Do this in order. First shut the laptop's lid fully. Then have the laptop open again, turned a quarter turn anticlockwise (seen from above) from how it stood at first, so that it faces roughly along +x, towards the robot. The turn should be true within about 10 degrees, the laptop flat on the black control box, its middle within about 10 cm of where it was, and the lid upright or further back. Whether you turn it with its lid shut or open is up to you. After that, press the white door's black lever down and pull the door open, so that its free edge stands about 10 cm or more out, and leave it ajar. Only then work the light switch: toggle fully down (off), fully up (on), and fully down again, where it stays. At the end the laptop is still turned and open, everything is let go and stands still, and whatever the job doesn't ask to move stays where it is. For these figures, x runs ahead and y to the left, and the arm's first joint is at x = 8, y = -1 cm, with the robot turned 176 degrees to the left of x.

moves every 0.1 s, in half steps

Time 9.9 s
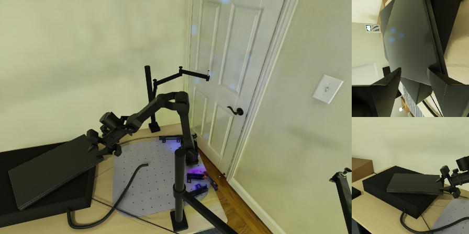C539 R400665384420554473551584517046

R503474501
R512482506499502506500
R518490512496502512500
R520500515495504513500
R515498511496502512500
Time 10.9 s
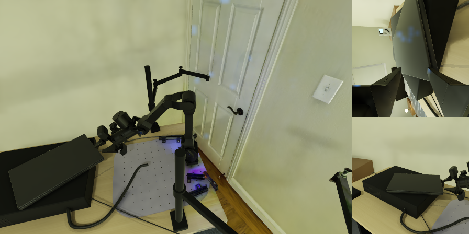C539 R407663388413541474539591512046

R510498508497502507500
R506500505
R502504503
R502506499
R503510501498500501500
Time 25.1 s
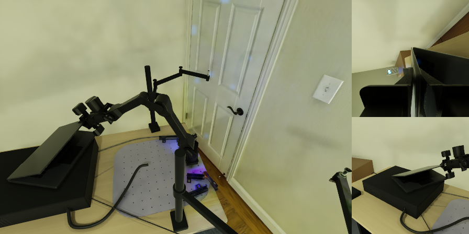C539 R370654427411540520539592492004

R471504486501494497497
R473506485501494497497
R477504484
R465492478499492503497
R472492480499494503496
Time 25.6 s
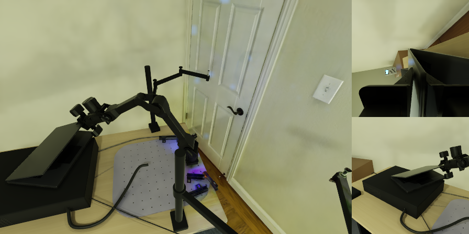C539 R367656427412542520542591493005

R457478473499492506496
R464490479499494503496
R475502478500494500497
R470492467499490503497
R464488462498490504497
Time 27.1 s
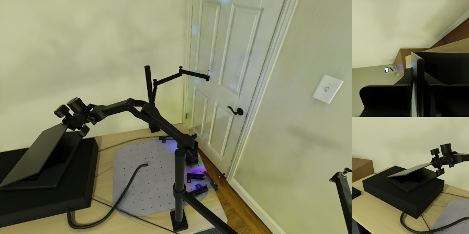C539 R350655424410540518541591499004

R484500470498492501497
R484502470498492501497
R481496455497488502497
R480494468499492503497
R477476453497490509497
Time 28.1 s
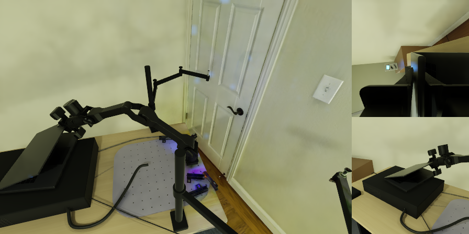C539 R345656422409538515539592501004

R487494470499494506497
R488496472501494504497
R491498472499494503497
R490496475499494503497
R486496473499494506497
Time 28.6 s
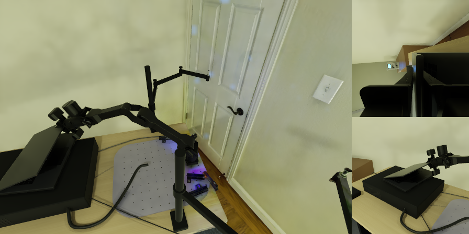C539 R343656420408536514536593502004

R486498473501494504497
R489498474499494503497
R493496476
R494496477
R497496478
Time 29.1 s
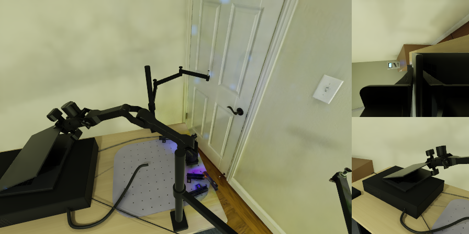C539 R342656419407535513535594502004

R499496477
R500500500500500500497
hold
R500498493
R499498491
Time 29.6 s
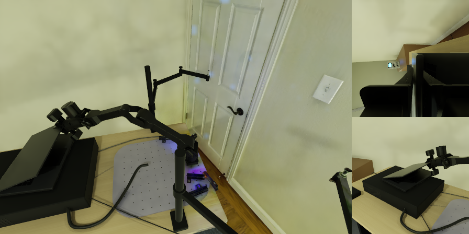C539 R342656419407535513535594503004

R499498491
R498496489
R499498491
R500498493
R500498493
R498498494
R500498493
R500498493
R500498493500498500523
R498498494500498500523
R498496494498500501519
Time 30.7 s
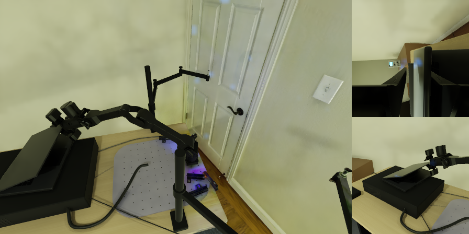C539 R341655417406533511534594503027

hold
R501508504
R501504504
hold
R501506502
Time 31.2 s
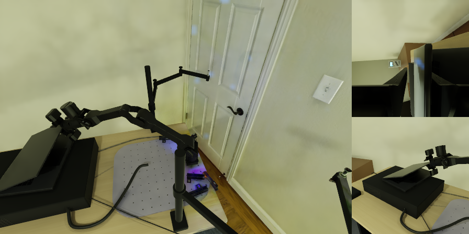C539 R341655417406533511534594502025

R506500501500500500518
R511502502502500499518
R514498503500500500508
R511496502
R510496500
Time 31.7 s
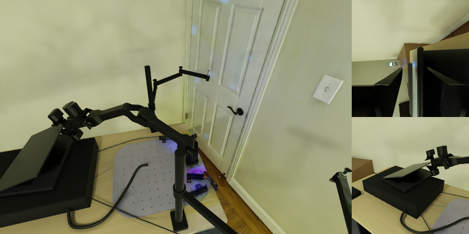C539 R344656418407534512534594502042

R510498500
R509496499
R509496499
R509496499
R510496500
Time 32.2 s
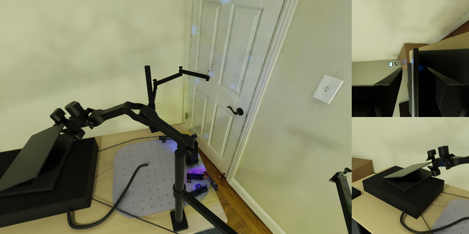C539 R346655418407534512534594502042

R510496500
R508496502
R508496502
R509496499
R506496498
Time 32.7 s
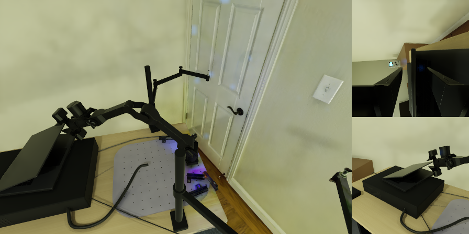C539 R348655418407534512534594502042

R502496499
hold
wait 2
R500496468500494500500
R502496387496482498500
R513498290489466495500
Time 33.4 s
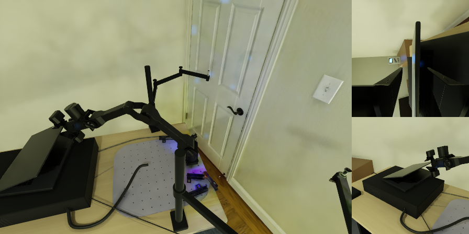C539 R349654405406535504535594503042

R534498222485456493500
R559498219484456491500
R568498264489462491500
R554498349493474493500
R524500440498490497500
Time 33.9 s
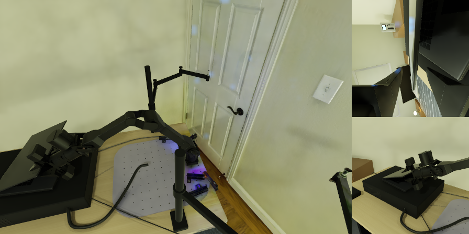C539 R361653349412539472539592506042

R504502492
hold
hold
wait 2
R488502501
R477506501498500501500
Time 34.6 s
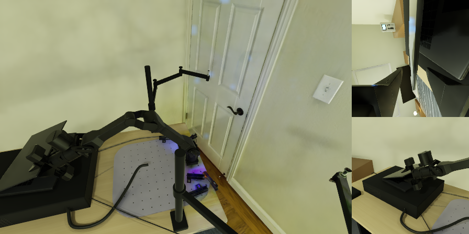C539 R360653350412539472539592505042

R471506500499498503500
R473506504
R486504500499500503460
R494502502498500501460
R500502500500500500472
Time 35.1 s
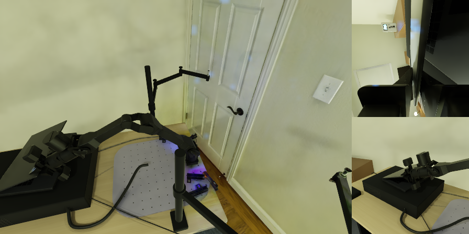C539 R356654350412537472537593505005

R500500500500500500494
hold
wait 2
R511500498500496500496
R523500494500494500496
R520502494
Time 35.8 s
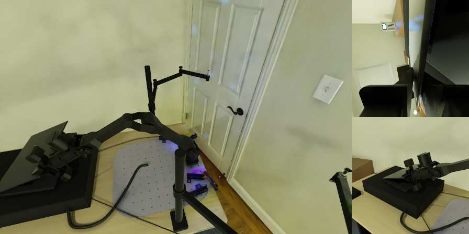C539 R358656351412538471538592506004

R519496492500496500496
R526496489500492500496
R531494488500492500496
R533494487498490501496
R523492487499492503496
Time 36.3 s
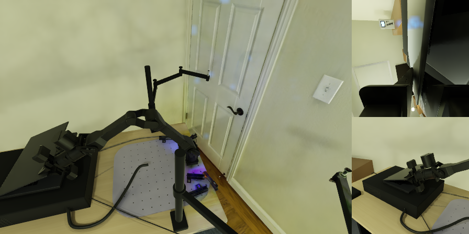C539 R363656351413539468538592508004

R523494487498492501496
R529492485498490501496
R534494486498490501496
R534494489498490501496
R534494489498490501496
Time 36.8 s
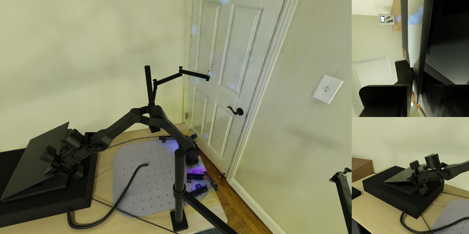C539 R370656351415538464538592510005

R534494489499488503496
R531496488498490501496
R530494491498490501496
R533494494500490500496
R534494496501492502496
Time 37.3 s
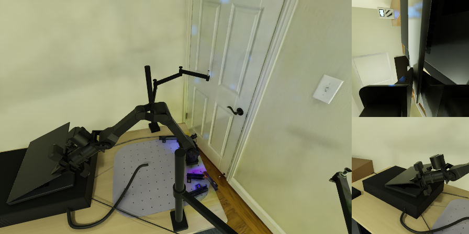C539 R376656351417538459537592512005

R534494496499492503496
R533496499499492503496
R533496499501492502496
R530494498500494500496
R528496502501496502496
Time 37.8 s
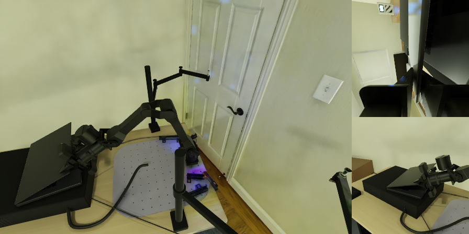C539 R384655352419538455535592515004

R529494507
R528496510
R528494510502498503496
R527494511
R528496512502498503497
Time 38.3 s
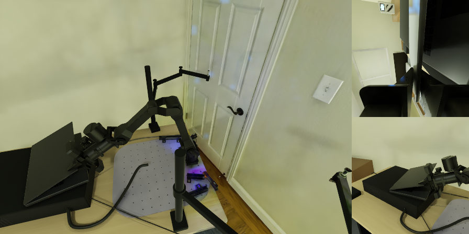C539 R391655355419537455534593517004

R527496511
R524494513502498503496
R521494517502500503496
R521496520502500503497
R522496521502502503496
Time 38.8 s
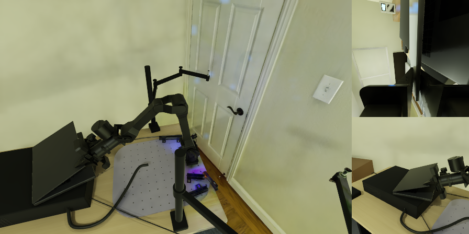C539 R397655359419537455532593519004

R522496521503502505496
R520496518
R517496517502502503496
R511496512
R507494514502502503497
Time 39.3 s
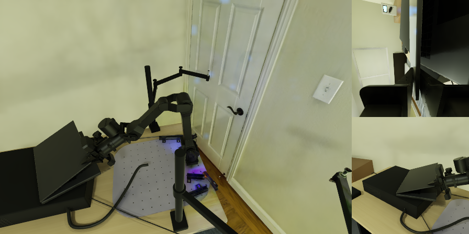C539 R401655362418536456530593520004

R507496517
R508496519502502503497
R507496517
R506496515502504503497
R504496517
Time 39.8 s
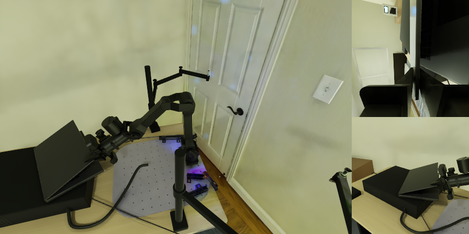C539 R403655365417536456529593521004

R504496517
R503494515
R502494513502502503497
R503496515
R502496513502504503497
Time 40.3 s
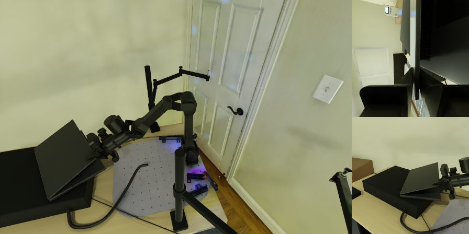C539 R405654367417535457528593522004

R502496513
R503496515
R503496515
R502496513501504502497
R500496514
